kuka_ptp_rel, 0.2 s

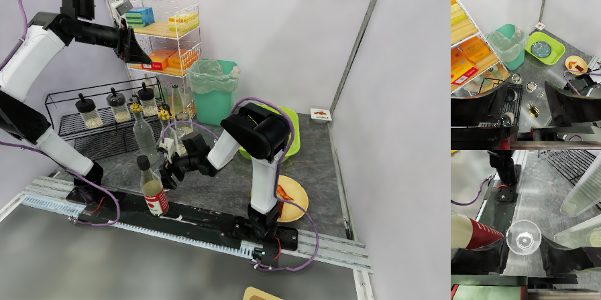R joints 61 97 32 37 -35 -15, 101 83 59, -17 92 -36, 99 16 -4, 63. L joints -9 74 100 -52 36 16, 311 170 412, 64 -69 -33, -73 -68 1, 83. Camera -359 -259 682, 72 17 -68, 23 -97 0

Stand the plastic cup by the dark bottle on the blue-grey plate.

R: PTP_REL {A1 -1.15, A2 -5.07, A3 1.15, A4 -5.40, A5 -1.05, A6 -1.07}
R: GRIP(39.6)
L: GRIP(83.5)
